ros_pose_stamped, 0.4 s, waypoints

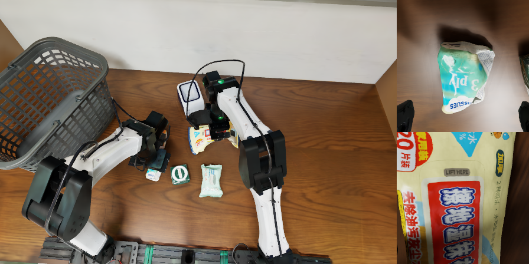R 438 -74 79, 4 2 -100, 98 20 5, 98. L 277 140 67, 0 0 -100, -15 -99 0, 78. Camera 1 -30 847, 48 2 -88, 7 -100 1
right_pose: {position: {x: 0.4381, y: -0.0740, z: 0.0788}, orientation: {x: 0.633, y: 0.774, z: 0.022, w: 0.011}}
right_gripper: {position: 0.0982}
left_pose: {position: {x: 0.2769, y: 0.1400, z: 0.0671}, orientation: {x: 0.997, y: -0.074, z: 0.002, w: 0.002}}
left_gripper: {position: 0.0781}

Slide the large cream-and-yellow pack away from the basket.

right_pose: {position: {x: 0.4422, y: -0.0764, z: 0.0267}, orientation: {x: 0.642, y: 0.766, z: 0.017, w: 0.020}}
left_pose: {position: {x: 0.2763, y: 0.1398, z: 0.0217}, orientation: {x: 0.997, y: -0.074, z: -0.009, w: -0.002}}
left_gripper: {position: 0.0776}
